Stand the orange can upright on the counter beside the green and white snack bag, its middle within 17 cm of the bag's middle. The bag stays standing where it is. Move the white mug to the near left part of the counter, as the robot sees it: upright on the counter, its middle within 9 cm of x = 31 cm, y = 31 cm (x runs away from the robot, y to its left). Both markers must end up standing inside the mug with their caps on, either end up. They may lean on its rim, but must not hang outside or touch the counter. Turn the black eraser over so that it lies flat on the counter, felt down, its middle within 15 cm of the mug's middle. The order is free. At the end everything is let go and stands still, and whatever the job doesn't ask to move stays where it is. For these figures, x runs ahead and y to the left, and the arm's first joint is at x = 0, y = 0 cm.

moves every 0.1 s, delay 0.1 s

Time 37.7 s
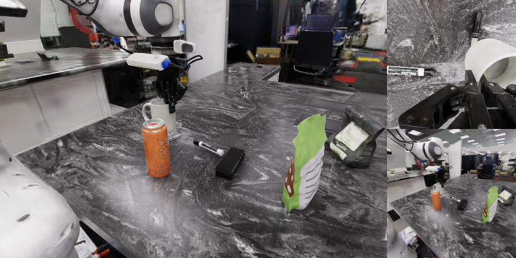C527 R480567410500600497422502563007e431476304

R446504491503504500493
R447504491503504500493
R447504492503504500493
R448504492503504500493
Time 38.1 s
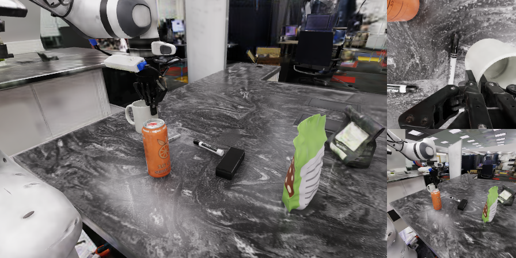C527 R463568409500600496422502563007e426477298

R448504492504504500493
R449505492504504500493
R449505491504505500493
R452508492503505500493
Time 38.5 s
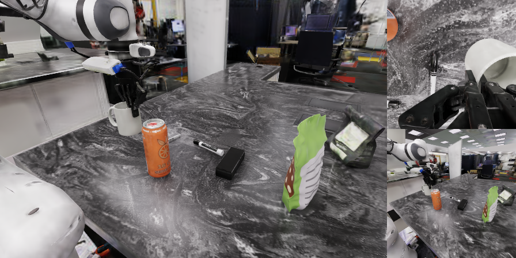C527 R450569408500600497422502562007e423478294

R456511492503505500493
R466511494503504500493
R473511495503504500493
R478510495503504500493
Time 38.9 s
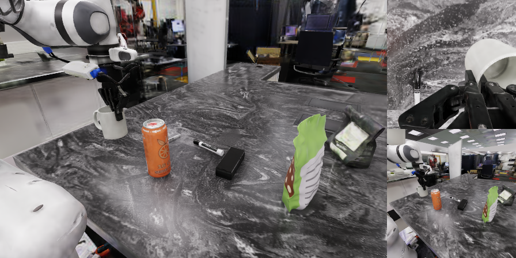C527 R439572407501600497422503562007e421478291

R484508496503505501493
R488509497503505501493
R491510497503504501493
R493509498503504500493
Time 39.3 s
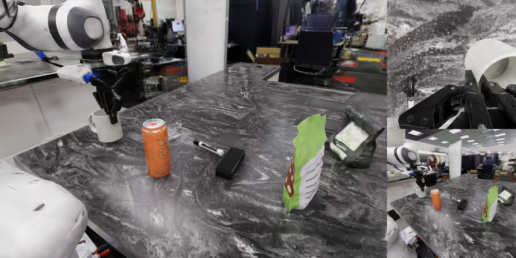C527 R436574406501600497422503563007e421478291

R493509498503504500493
R494510499503504501493
R495510499503504501493
R495510499503504501493
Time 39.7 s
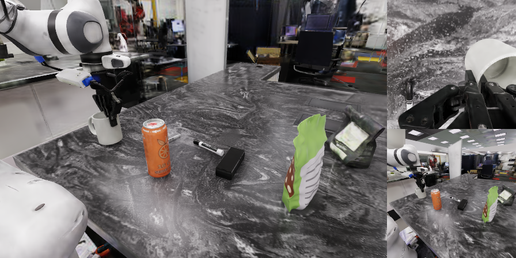C527 R436576406501600497422503563007e420478291

R495509499503504501493
R494508499503504501493
R494508500503504501493
R494507500502504501493
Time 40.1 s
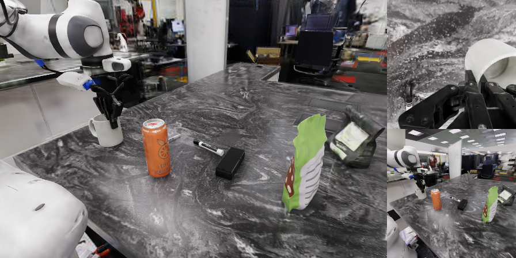C527 R436578406501600498422502563007e420478291

R494506500502504501493
R495504500502504501493
R495504501502504501493
R495503501503504501493
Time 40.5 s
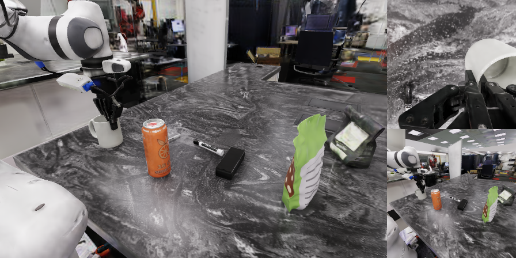C527 R436579406501600497422503563007e420478291

R495503501503504501493
R496503500502503501493
R497501498
R499500498
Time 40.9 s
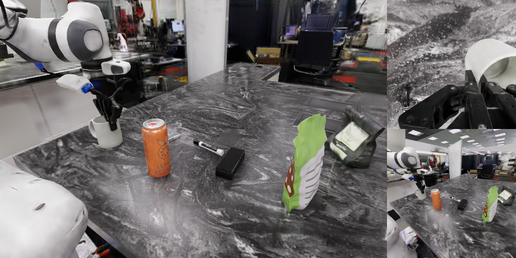C527 R435580406500600499424501565007e420478291

R500498499
R500498499
R500498499
hold
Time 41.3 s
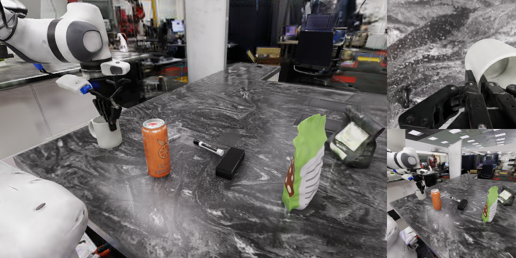C527 R434579406500600500425500566007e420479290

hold
hold
hold
hold
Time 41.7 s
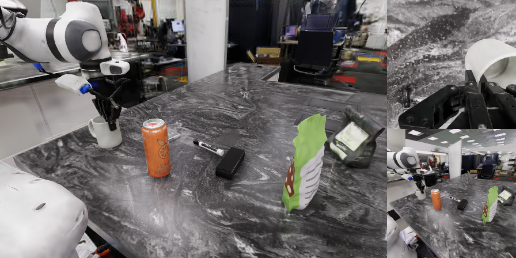C527 R434579406500600500425500566007e420479290

R500500500500500500531
R500500500500500500531
R500500500500500500530
R500501500499500500520
